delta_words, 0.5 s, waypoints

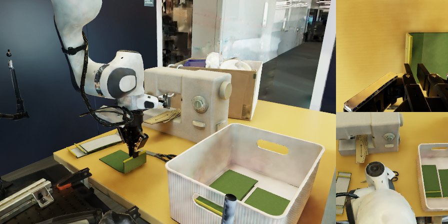R -120 428 781, 0 100 0, -74 0 68, 15. Camera 493, 0 33 94, 100 0 0

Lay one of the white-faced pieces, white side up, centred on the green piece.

R left 1 up 35 away 23 ccw 12 open 41
